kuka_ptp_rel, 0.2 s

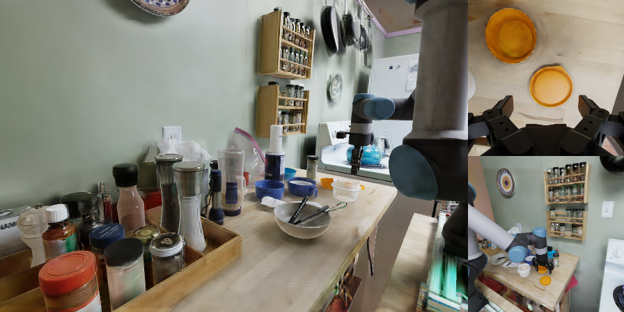R joints -234 -84 129 -136 -90 -64, 354 -264 74, 0 0 -100, 16 -99 0, 85. Camera 98 730 304, 67 -71 -19, -72 -69 1

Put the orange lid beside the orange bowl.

PTP_REL {A1 -0.22, A2 2.23, A3 0.14, A4 -2.37, A5 -0.25, A6 1.39}
GRIP(84.8)
